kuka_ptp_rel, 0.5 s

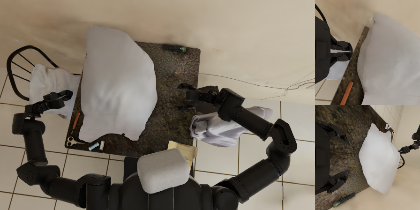R joints 87 -120 -75 -110 -50 16 29, 487 -85 123, 24 68 -69, 97 -10 24, 92. L joints -18 64 -10 -59 1 -26 -58, 521 527 71, 57 -39 -72, -82 -22 -53, 0. Camera 131 11 1278, 26 0 -97, 1 -100 0

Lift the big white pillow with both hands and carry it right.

R: PTP_REL {A1 7.78, A2 -15.71, A3 1.59, A4 21.29, A5 6.91, A6 -15.37, A7 -3.96}
R: GRIP(92.3)
L: PTP_REL {A1 -4.64, A2 -4.09, A3 -2.86, A4 5.00, A5 -4.19, A6 -2.08, A7 1.07}
